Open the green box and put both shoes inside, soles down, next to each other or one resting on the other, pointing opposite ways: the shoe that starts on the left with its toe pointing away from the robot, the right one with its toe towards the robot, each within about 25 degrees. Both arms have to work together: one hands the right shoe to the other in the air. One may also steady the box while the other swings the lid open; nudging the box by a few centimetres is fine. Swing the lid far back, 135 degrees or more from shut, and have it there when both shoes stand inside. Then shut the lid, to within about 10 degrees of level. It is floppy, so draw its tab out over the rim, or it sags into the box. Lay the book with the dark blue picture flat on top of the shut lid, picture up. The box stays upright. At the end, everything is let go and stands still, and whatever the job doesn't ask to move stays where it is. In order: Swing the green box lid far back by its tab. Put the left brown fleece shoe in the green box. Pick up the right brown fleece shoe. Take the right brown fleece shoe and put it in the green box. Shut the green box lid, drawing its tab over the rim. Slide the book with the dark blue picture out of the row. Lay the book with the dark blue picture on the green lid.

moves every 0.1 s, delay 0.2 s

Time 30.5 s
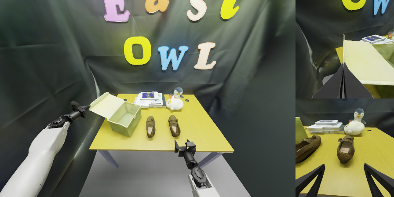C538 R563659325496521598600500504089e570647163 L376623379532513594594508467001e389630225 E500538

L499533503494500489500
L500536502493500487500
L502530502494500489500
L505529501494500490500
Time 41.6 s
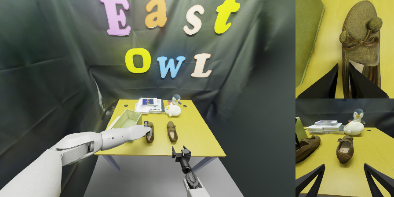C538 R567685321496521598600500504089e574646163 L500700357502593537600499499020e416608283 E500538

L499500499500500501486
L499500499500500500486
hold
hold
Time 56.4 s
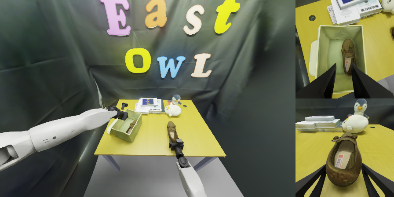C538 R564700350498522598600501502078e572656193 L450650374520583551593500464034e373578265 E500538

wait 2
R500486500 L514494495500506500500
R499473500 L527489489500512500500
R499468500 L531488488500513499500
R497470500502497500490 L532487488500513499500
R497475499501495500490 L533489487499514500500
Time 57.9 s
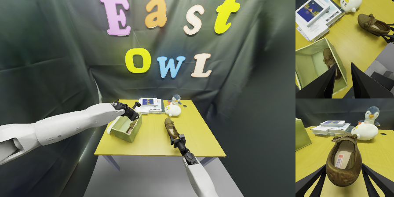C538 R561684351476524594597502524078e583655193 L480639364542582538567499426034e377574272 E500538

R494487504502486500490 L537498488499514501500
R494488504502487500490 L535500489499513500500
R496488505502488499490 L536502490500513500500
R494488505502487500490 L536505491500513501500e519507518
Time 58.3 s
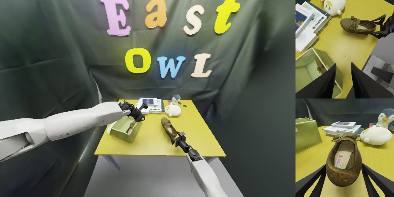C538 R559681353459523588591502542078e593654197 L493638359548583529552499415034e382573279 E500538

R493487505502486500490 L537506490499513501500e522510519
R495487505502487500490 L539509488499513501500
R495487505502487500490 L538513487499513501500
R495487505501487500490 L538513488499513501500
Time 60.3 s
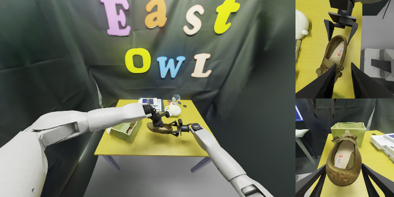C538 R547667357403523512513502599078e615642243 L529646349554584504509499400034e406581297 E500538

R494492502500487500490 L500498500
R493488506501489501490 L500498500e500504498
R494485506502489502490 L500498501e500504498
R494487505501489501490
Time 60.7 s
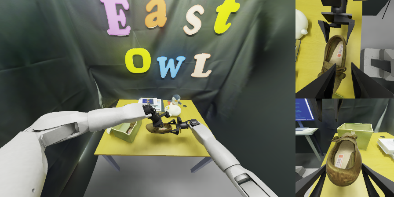C538 R545666358403523497498503600078e613639252 L529646349553584504509499400034e406582297 E500538

R495490504500491501490
R496492503501496501490e504490513 L500498501
R498495501e507493505 L501497501
R502498499
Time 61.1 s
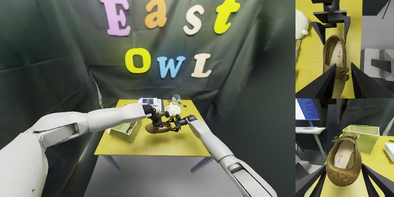C538 R543662359404522485485502599078e611636261 L529646349554584504509499400034e406583296 E500538

R504497500
R501497500
R499498499
R499499499
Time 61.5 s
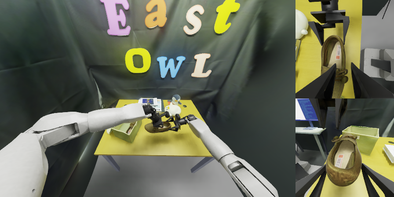C538 R543662360404522485485501599078e612635262 L529646349554584504509499400034e406583296 E500538

R500498499
R500498500
hold
hold
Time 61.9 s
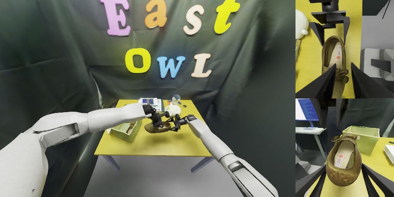C538 R543662359404521484484501599078e612635262 L529646349554584504509499400034e406583296 E500538

hold
L504511501
L509522502500501500500
L513526501
L514524498
L511514499
L509510501e508513499
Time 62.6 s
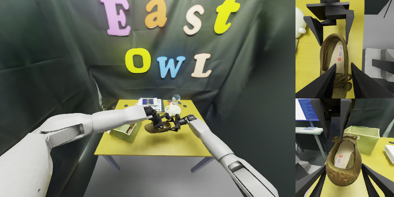C538 R543662359404521484484501599078e612635262 L531654350553585503509499400034e409586297 E500538

L508509501e508513498
L508511498
L506508497
L505505499
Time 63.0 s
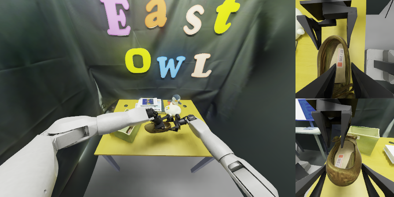C538 R543662359404521484484501599078e612635262 L534658351553584505509500400034e412591297 E500538

L506503500
L507504500
L507505499
L507505499
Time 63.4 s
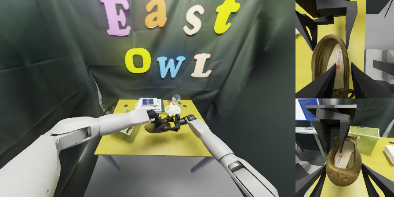C538 R543662359404521484484501599078e612635262 L535661351553585503509499400034e414593297 E500538

L504503499501501500466e504506498
R500498500 L503501499501501500466e502505498
R500498499 L501502499501500500482
R500497499 L501499502501500500486
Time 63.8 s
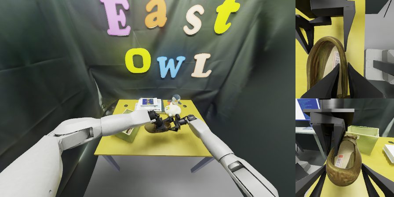C538 R543662360404522485485501599078e612635262 L537663350553585502507498400017e415594297 E500538

R500497498 L500499502501500500486
R500497499 L500498503501500500486
R499497499 L500499502
R499498499
R500498499
R500498499 L499499502
R500498499
R500498499
R499498499
R499498499
R499498499500499500514
R500498499500499500513
R499498499500499500512
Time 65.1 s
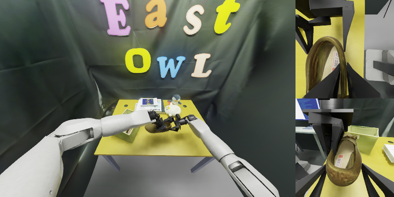C538 R544662360404522485485501599078e612635262 L537663350554584503507499400015e415595297 E500538

R500503503 L501497499
R501507503 L503495496
R501506502 L503494496
R501504501 L502496498
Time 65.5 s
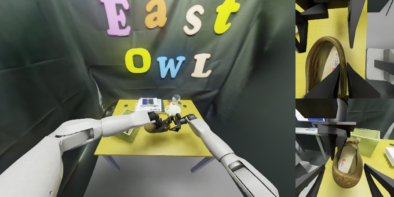C538 R543659359404520483482500598089e612634262 L536665351552585504508500400015e415595297 E500538

R515498503 L498496499
R529494505 L494495500
R528493505 L494494500
R531491507500504500500e524485500 L487485502500495500490
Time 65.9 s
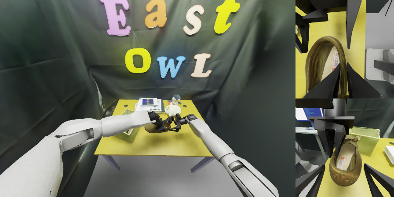C538 R545661359404521483482501598089e613634262 L537664350553585503507499400015e415595296 E500538

R531491505500504500500e527484497 L481476503500491500490
R528496501500507498500 L475471503501488500490
R520495500500510498500 L471474504500487501490
R511498494499509499500 L472478501499487501490
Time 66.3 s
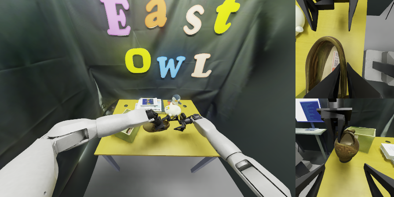C538 R556659361403521487487501599089e620631261 L532656351553584508515500401015e410594294 E500538

R505506488498509498500 L470488505499488500490e478490488
R502507489498512499500e519501471 L468494510499488500490e479487490
R502505488498511499500e518500470 L465494517500487501490
R506504489498511498500 L465491524502487501490
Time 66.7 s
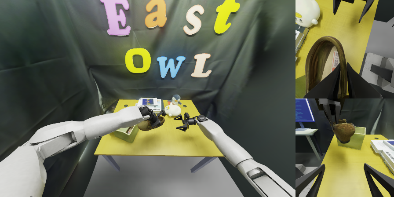C538 R559657361402522503503500600089e627631253 L522649352551585516533498405015e402592289 E500538

R505502491498512498500 L467496520501488500490e484489491
R502504488498511498500 L466503517499488500490e485487493
R501505490498507499500 L475503512499492500490
R502505491498507499500 L474496519501491500490
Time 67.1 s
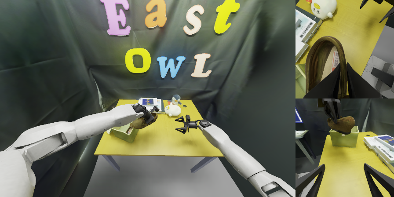C538 R560657359405523519520502598089e632631243 L509647360547585525549499413015e396589286 E500538

R503503493499510499500 L472495522501489500490e490487496
R503500491499512499500 L467499520500488500490e489485495
R502505490498507499500 L473498515501492501490
R500506489498507499500 L473495519502491500490
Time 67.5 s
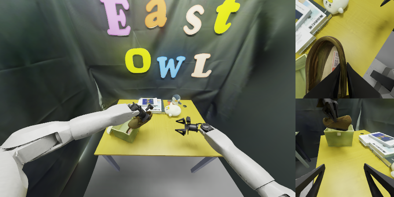C538 R561658357408524532533501594089e634632234 L500648366543585530560498420015e392587284 E500538

R501503492498510499500 L472495521501489499490
R501500491499511499500 L468499521500488500490e492487497
R501505491498507499500 L474503513500492501490e493483500
R501506490498507499500 L473498515500492501490
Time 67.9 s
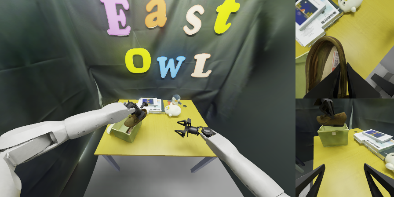C538 R561658355414526544546502589089e636633226 L489647374538585537570499429015e389584282 E500538

R502503492498510499500 L472489523502489499490
R501501491499512499500 L466492526502487499490
R499504491498507499500 L473500516501491500490
R499505490498507499500 L473502513500491501490e496490499
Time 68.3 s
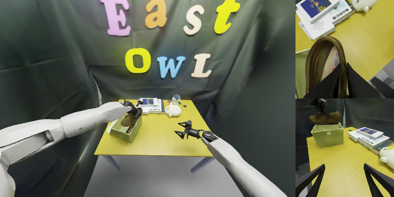C538 R562659353421527555558502581089e636634219 L479647380533585541579499439015e387581281 E500538

R501503492499510499500e491506479 L472502515499490500490e497489500
R501501491499512499500e489508476 L467496521500489500490
R497505490498507500500 L474491521502491501490
R496505490498506500500 L476494517502491500490
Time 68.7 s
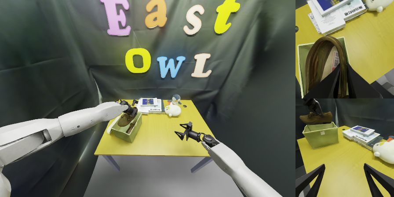C538 R564659351430529566569501572089e634635212 L469650385527586543587498450015e386580280 E500538

R501502494499508499500 L477498514500491500490
R502499495499508499500 L477500513500492500490
R498502493498506500500 L478501512500493500490
R499503494499505500500 L484501509500494500490e499493501
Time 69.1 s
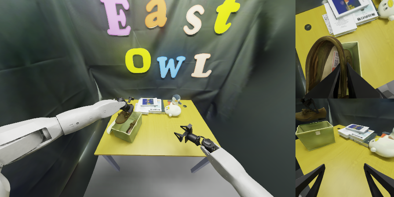C538 R563660349438530572576502564089e631637206 L460647392521585548592499461015e385579280 E500538

R500502496499504500500 L488499507500496500490e499492502
R502502495499508499500 L493496505
R502501493499512498500 L497494505
R498503489499511499500 L498495503
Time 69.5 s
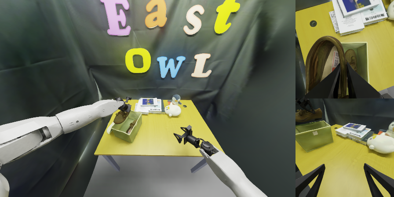C538 R563661348444531577581502558089e628639202 L454649394517586548595499467015e385578281 E500538

R497505488498511500500 L499497502
R500504491498512500500 L499497501
R499503491498512499500 L499497502
R499501494499507500500 L499497502
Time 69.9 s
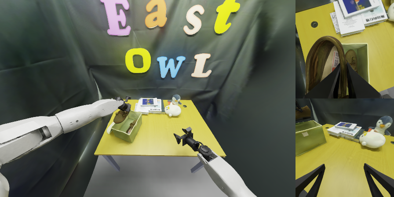C538 R564661345459533585590501543089e623642196 L454649395517586549595499468015e385578281 E500538

R498500496 L499498501
hold
R502500499
R502500499
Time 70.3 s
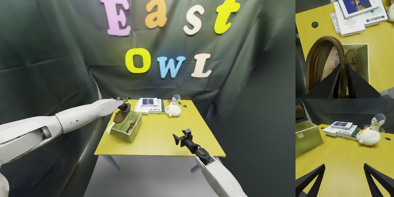C538 R563662343466534588594502535089e617644192 L453648395517586549595500468015e385578281 E500538

R502500499
hold
hold
hold
hold
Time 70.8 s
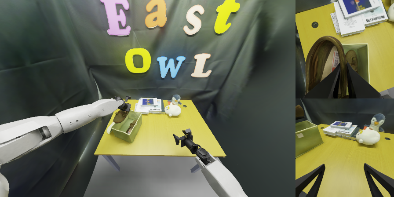C538 R563662343466534588594501535089e617644192 L453648395517586549595500468015e385578281 E500538

L500514500
L500529500
L500528498
L504533494
L505537495
L503527499
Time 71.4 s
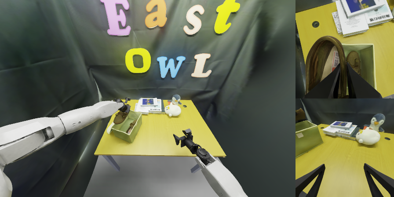C538 R563662343466534588594501535089e618644192 L452655396517585550595500468015e387580281 E500538

L502529498500500500490e508518499
L501533499e509522498
L500528498
L499535493
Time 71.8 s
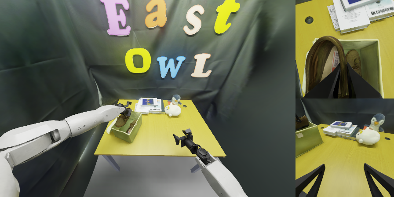C538 R563662343466534588594501535089e618644192 L453665397518584551595499468015e389586281 E500538

L500537496
L501525499
L503525498
L503527500e511519499
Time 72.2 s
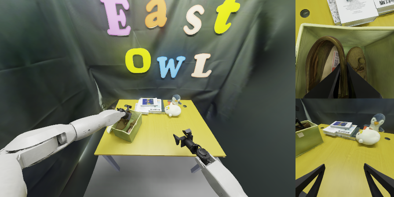C538 R563662343466534588594501535089e618644192 L452679395517585550595500468015e392592281 E500538

L501523499e510517498
L501528493
L500528493
L500521498
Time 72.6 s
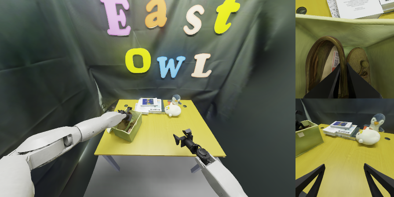C538 R563662343466534588594501535089e618644192 L452686397517584551595500468015e396597281 E500538

L503514500
L504512499
L504512497
L503510497
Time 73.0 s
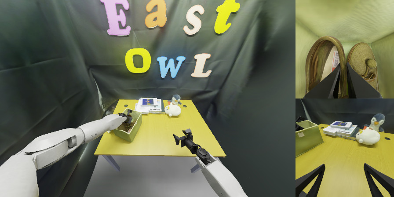C538 R563662343466534588594501535089e618644192 L451693396517585551595500468015e398599282 E500538

L502509497
L502510497e505508497
L502511497e505509497
L503512496
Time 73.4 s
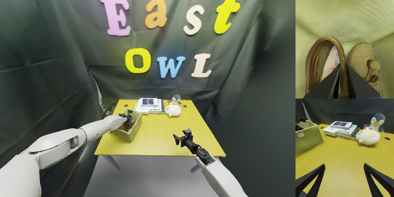C538 R563662343466534588594501535089e618644192 L451696397517584551595500468015e399601282 E500538

L503509495498500500514
L503505496499500500512
L502502497499500500510
L502502497
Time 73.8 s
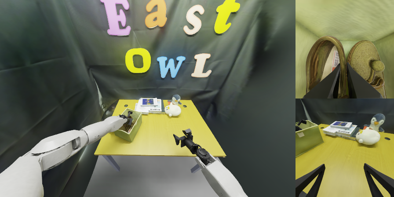C538 R563662343466534588594501535089e618644192 L451699396517585550595500468020e401603281 E500538

L502503497
L502502497
L502502497
L501501498
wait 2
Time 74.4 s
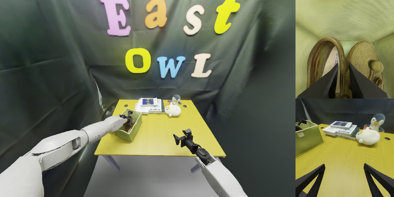C538 R563662343466534588594501535089e618644192 L452699396517585551595500468025e401603281 E500538

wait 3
L500492500
L500484500
L500478500
L496473503
L494462504
L494455502
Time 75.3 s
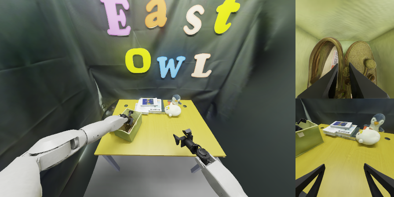C538 R563662343466534588594501535089e618644192 L454695395518585549595499467025e399601281 E500538

L493446499502499499500
L491441497504499498500e474483483
L487442487506498496514e468485473
L483448479507497494514
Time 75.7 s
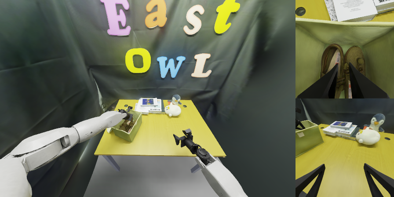C538 R563662343466534588594501535089e618644192 L454677395519584551595499468025e392595279 E500538

L479466470505495492513
L474475471504493491507
L471485473503491488500
L469492475501489486500
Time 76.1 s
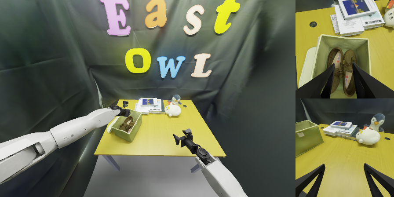C538 R563662343466534588594501535089e618644192 L450656389525577559596491472042e380590268 E500538

L467500474500488486500
L466503474500488485500
L467503473500488485500
L466503474500488485500
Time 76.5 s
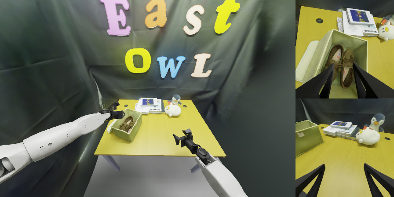C538 R563662343466534588594501535089e618644192 L440652380530569566595472486044e371586254 E500538

L467500475500488485500e485489464
L466500475500488486500
L467503472500488484500
L465506470499488485500
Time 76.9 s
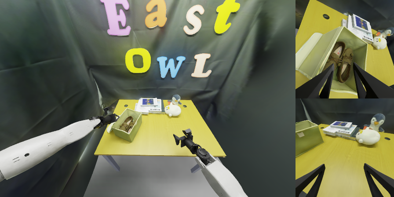C538 R563662343466534588594501535089e618644192 L430651372534561571587451500044e364582241 E500538

L464504473499487486500
L467500475500488485500
L469500475500488485500
L467502475500488486500
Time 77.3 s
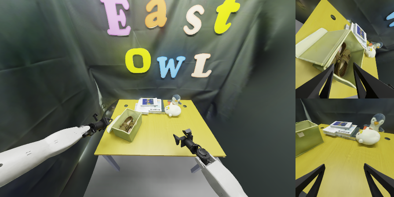C538 R563662343466534588594501535089e618644192 L419651362536552577571431513044e360576230 E500538

L471505478500488486500
L466506478499488486500
L483506486499491488500e510548454
L480515482498487481500e517567442
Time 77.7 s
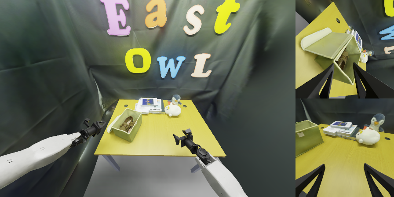C538 R563662343466534588594501535089e618643192 L409651355534546582557421521044e358570223 E500538

R500497500e501501501 L474525477497483475500e527592428
R499495500e502508501 L467538477496478469500e541622417
R499497500e502516501 L460553477494474464500e556651408
R499504500e502518501 L456556474494474466500e560654406
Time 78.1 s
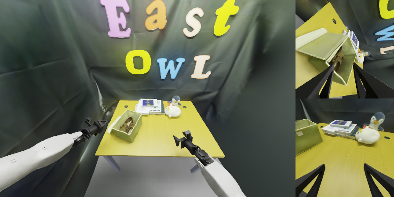C538 R562665342468535588594501533089e613643190 L410649359537543582554418519044e355575225 E500538

R500508500e502517501 L451554470493475468500e562650403
R500508500 L443547467493475471500e565641401
R501503500 L435539464493475474500e566628400
R500498500 L427532464494475478500e567618401
